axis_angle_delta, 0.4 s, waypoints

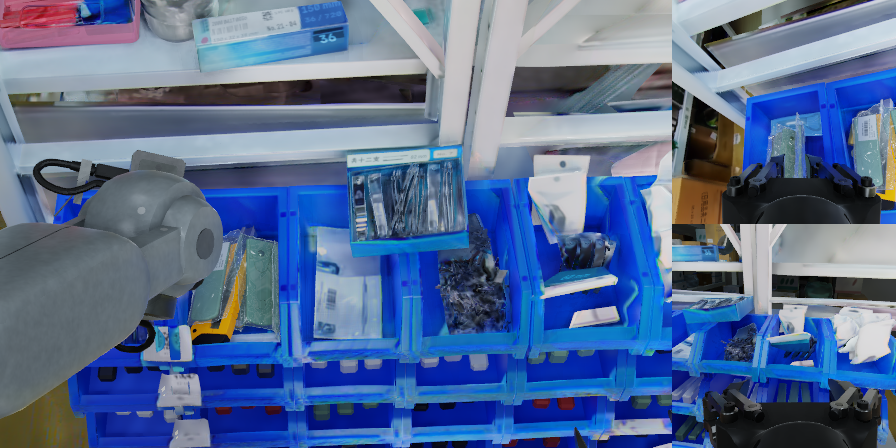R 531 -224 84, 95 12 -27, 13 -99 3, 89. L 714 243 108, 52 25 -82, -3 -95 -32, 25. Camera 138 56 968, 58 -2 -81, -4 -100 0

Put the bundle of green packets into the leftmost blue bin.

left position: -1.8 -7.3 0.3; rotation: 0.73 -0.02 -0.69 7.6; gripper: 2.6
